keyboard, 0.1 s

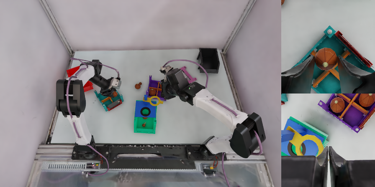R 96 794 452, -41 73 54, 89 19 42, 1. L -186 892 518, 65 75 -10, -20 4 -98, 38. Camera 968, -2 87 50, 100 3 0

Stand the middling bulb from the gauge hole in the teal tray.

L> x38
